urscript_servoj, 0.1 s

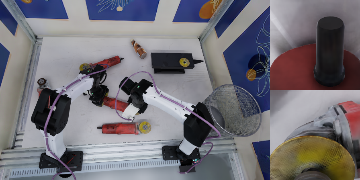R joints 46 104 79 -66 1 -97, 233 -74 95, 0 -2 -100, 60 80 -1, 26. L joints -25 115 77 -52 16 -92, 305 107 30, -12 -24 -96, 92 -39 -1, 49. Camera -18 23 925, 39 -10 -91, -6 -99 9
servoj([0.7975, 1.8158, 1.3801, -1.1510, 0.0194, -1.6848]) # right
rq_move(186) # right
servoj([-0.4447, 2.0022, 1.3372, -0.8994, 0.2831, -1.5975]) # left
rq_move(123) # left

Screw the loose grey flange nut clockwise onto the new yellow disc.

servoj([0.7892, 1.8234, 1.3522, -1.1144, 0.0040, -1.1968]) # right
rq_move(255) # right
rq_move(236) # left
